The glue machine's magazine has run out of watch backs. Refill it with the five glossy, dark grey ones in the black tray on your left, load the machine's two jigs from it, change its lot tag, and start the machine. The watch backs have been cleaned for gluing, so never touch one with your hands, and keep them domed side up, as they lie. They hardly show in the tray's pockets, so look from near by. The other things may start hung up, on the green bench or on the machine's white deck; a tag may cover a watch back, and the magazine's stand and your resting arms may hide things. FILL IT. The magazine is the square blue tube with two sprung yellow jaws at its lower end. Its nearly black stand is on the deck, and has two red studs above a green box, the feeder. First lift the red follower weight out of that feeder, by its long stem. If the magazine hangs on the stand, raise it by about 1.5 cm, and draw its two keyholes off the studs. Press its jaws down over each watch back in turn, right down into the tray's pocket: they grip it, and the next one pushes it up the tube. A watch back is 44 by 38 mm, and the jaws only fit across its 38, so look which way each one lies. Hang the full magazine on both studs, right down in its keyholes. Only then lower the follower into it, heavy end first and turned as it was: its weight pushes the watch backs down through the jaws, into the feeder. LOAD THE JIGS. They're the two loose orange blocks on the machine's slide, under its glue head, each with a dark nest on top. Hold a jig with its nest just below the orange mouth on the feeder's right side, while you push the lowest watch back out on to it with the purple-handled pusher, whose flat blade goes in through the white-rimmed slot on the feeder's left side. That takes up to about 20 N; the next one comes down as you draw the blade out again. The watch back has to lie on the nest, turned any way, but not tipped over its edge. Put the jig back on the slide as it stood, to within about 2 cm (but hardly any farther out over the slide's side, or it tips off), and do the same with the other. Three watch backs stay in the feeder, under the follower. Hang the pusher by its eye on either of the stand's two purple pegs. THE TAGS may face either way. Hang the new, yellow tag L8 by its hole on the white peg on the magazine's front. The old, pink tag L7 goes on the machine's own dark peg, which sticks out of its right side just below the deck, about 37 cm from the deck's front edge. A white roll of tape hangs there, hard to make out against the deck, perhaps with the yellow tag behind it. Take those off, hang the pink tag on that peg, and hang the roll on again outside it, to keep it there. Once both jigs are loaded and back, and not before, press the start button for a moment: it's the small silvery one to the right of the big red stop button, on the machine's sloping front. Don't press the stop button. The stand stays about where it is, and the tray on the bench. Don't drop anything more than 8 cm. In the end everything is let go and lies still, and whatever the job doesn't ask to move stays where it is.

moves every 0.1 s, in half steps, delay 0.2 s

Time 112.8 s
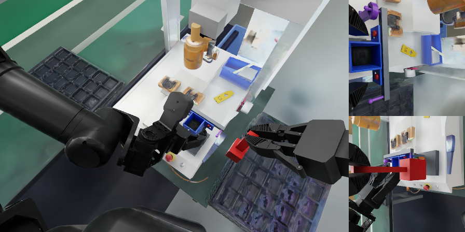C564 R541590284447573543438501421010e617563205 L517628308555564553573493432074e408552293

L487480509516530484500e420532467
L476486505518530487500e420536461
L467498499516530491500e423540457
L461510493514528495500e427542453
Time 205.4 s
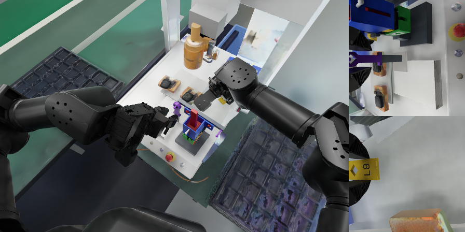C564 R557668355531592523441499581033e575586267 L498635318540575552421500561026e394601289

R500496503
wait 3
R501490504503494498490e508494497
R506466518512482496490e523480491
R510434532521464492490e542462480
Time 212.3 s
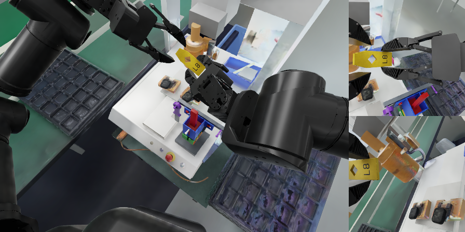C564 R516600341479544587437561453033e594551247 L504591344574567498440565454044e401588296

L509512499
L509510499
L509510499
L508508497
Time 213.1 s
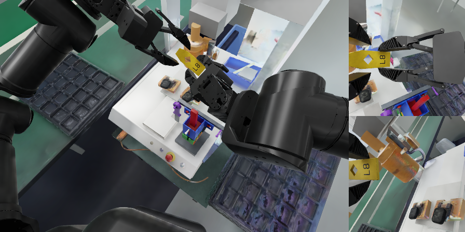C564 R516600341479544587437561453033e594551247 L507594344574567498440565454045e402589296

L508508497
L508508497
L508508497
L508508497
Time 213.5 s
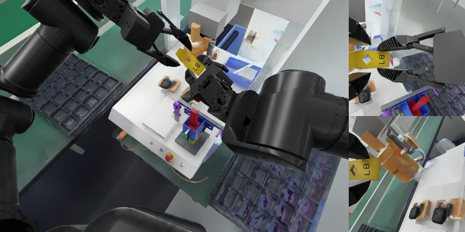C564 R516600341479544587437561453033e594551247 L508595344574567498440565454045e403589296

L506506498
L505506497
L506506498
L504506499
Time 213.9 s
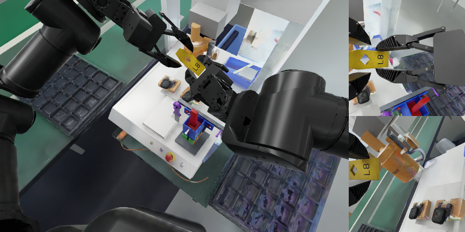C564 R516600341479544587437561453033e594551247 L509595344574567498440565454045e403590297

L503504498500502500477
L500504500500500500477
L502504499500500500483
L502502499500500500491
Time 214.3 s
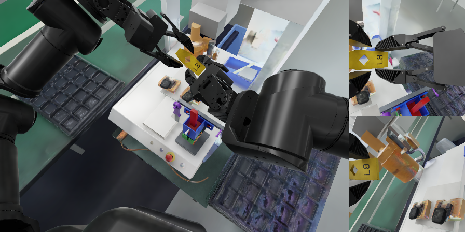C564 R516600342479544587437562453033e594551247 L510596344574567497439565454037e404590297

L502502499500500500491
L500502500500500500491
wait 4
R499500498500500500515
R499500498500500500515
R500500500500500500512
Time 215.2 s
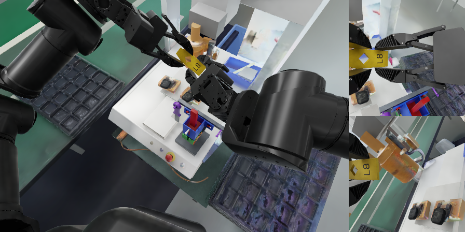C564 R516600342479544587436561453034e594551247 L510596344574567497440565454033e403590297

R504500502502502499505
hold
hold
hold
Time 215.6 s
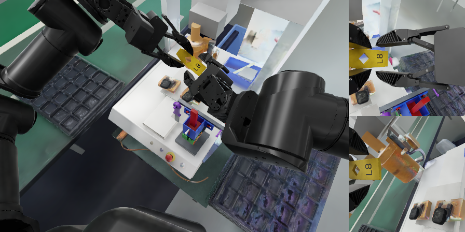C564 R516599341479544587436562454046e594551247 L510596344574567497440565454033e403590297

R504498492
R504494485
R506488484
R505486487
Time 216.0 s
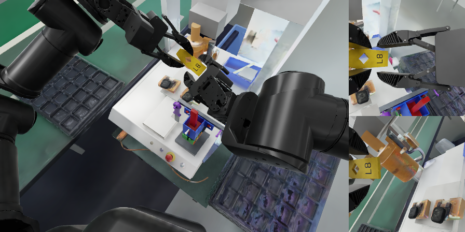C564 R516600340479544587436562453046e595551246 L510596344574567497439565454033e403590297

R505488487
R505488489
R505490489
R506490491
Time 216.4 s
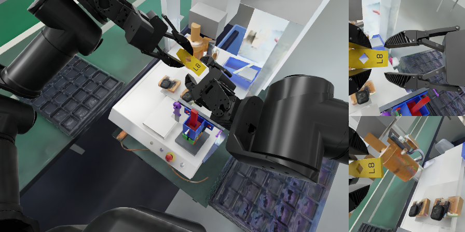C564 R516598337479545587436562453046e596550244 L510596344574567497439565454033e403590297

R504492492
R503492493
R503492493
R504492495
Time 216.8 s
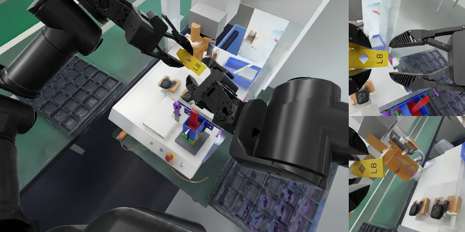C564 R517597336479544587436562453046e597549243 L510596344574567497439565454033e403590297

R504492495
R504492495
R504492495
R504492495
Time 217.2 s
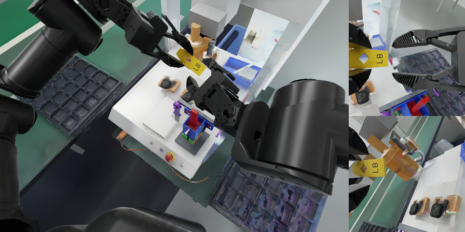C564 R517597334479544587437562453046e597549242 L510596344574567497439565454033e403590297

R502494496
R503494498
R505494497
R504492495
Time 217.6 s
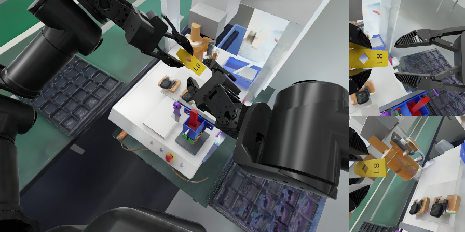C564 R517596333479544587437562453046e598549241 L510596344574567497439565454033e403590297

R502492496
R502494496
R504494495
R503494498
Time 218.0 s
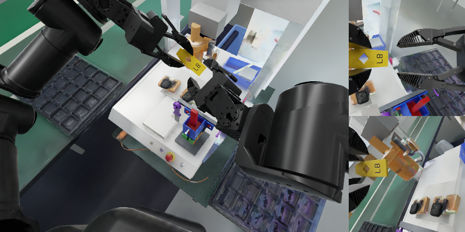C564 R518595332479544587437562453046e598548241 L510596344574567497439565454033e403590297

R503494500
R503496500
R503496500
R501496502
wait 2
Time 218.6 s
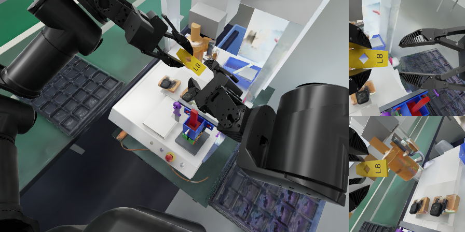C564 R518595332479544587436562454046e598548240 L510596344574567497439565454033e403590297

hold
L498506487502504503490e496502498
L485524452511518512490e485506493
L468546410521534522490e472514485
L449566384526544530490e462518478
L434576373532548534490e457520474
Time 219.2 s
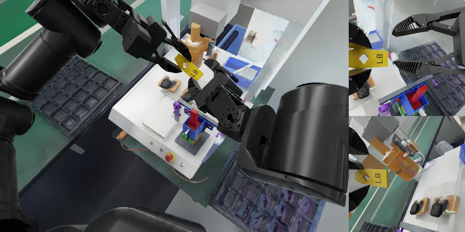C564 R518595332479544587436562454046e598548240 L507599338569572495432563463033e401591295

L424578377534548537490e457518471
L424570394533546536490e461514473
L436554420527538527490e469510478
L459532453517522517490e480506485
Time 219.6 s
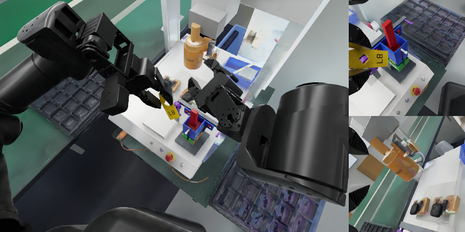C564 R518595332479544587436562454046e598548240 L493614314547588494412547503033e393594291

L485514479507508507490e493504493
L497504492
hold
hold
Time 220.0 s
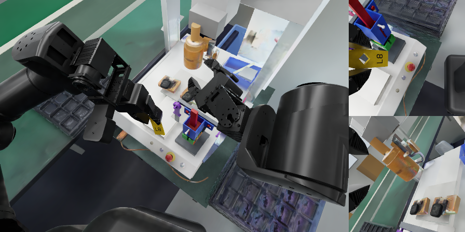C564 R518595332479544587436562454046e598548240 L486620306536593498409536519033e390595288

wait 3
L506506498503504500490e504504502
L520520490511510502490e516514508
L537534479521518502490e529526513
L552542466530526503490e540534515
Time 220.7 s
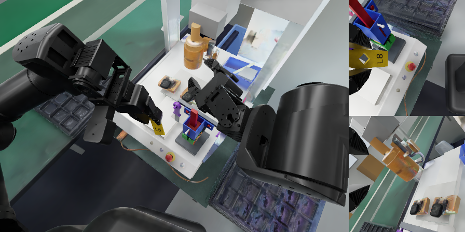C564 R518595332479544587436562454046e598548240 L487621306536593500409535522033e391596288

L561540459533530501490e549538517
L563532455535530497490e549540514
L560522457533528494490e546538509
L551512461525522494490e539532507
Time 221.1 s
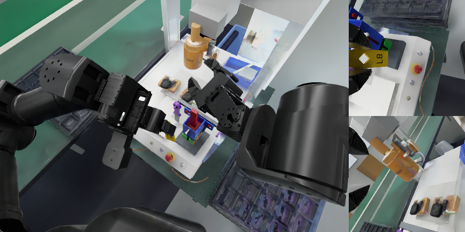C564 R518595332479544587436562454046e598548240 L497628301536592516414526544033e398602291

L532506472514514495490e525520504
L512504486503506498490e510510500
L504502495
hold
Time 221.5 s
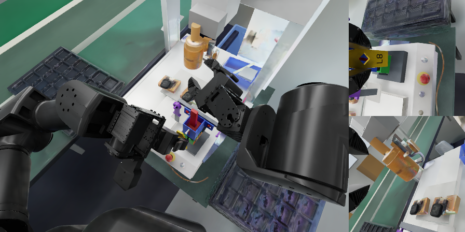C564 R518595332479544587436562454046e598548240 L505630295542587524421521558033e405608293

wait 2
L506500505
L509500513
L510500515500500503490e502468513
L508500511e498462514
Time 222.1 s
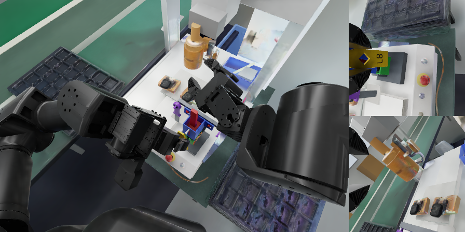C564 R518595332479544587436562454046e598548240 L506630295542587524422522558033e406608293

L505500514
L507502513
L505500507
L505500507e495474506
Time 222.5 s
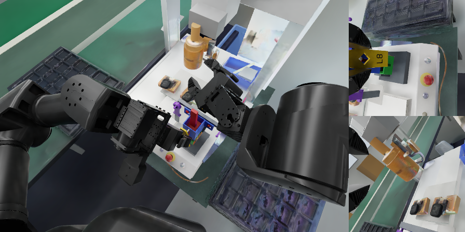C564 R518595332479544587436562454046e598548240 L508630297541588524422521558033e406603295

L506500508e495470506
L503500510
L503502508
L505502507
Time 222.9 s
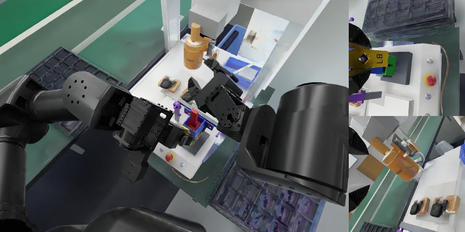C564 R518595332479544587436562454046e598548240 L509630299541588524422521558033e406600296

L505500507
L503500505e498482504
L503500505e498480504
L503500508
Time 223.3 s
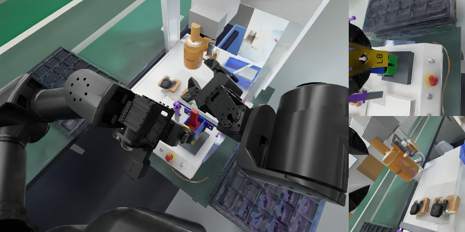C564 R518595332479544587436562454046e598548240 L510630300541588524421521558033e406600296

L505502507
L505502507
L502504503
L501506502
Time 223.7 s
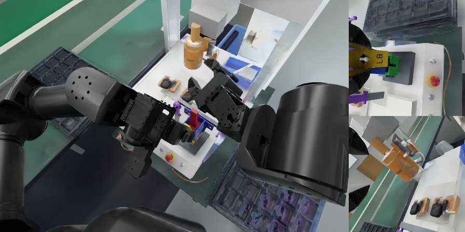C564 R518595332479544587436562454046e598548240 L510630301541588524421521558033e407597297

L500506500
L500506500
L500508500e494492499
L500508500e494490499
